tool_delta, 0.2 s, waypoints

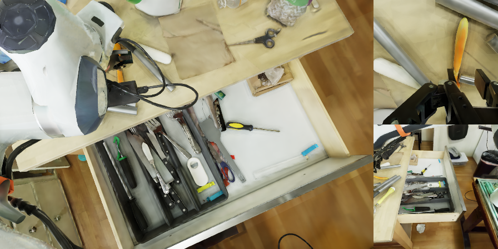R -191 544 237, -4 96 27, -98 0 -17, 33. Camera 622, 0 99 16, 100 0 0

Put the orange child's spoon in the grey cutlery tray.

R500500507500500501499
